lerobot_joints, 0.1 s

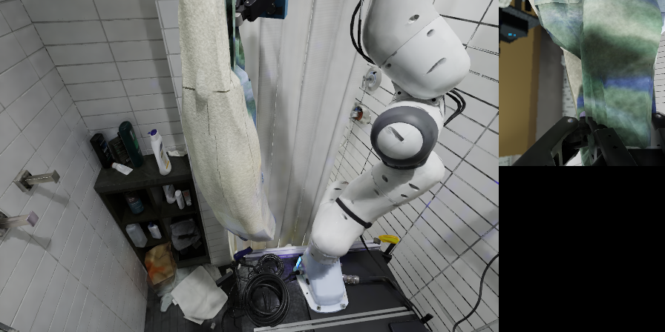R joints 57 -26 -14 -82 65 59 -68, 25 308 830, -74 44 -51, -51 -86 0, 34. Camera -394 308 906, 75 -9 -65, -12 -99 0
{"j1.pos": 56.7, "j2.pos": -25.6, "j3.pos": -14.3, "j4.pos": -81.9, "j5.pos": 65.2, "j6.pos": 59.1, "j7.pos": -67.6, "grip.pos": 38}

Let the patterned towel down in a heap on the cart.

{"j1.pos": 57.6, "j2.pos": -26.4, "j3.pos": -15.3, "j4.pos": -81.3, "j5.pos": 66.7, "j6.pos": 56.5, "j7.pos": -66.7, "grip.pos": 0}
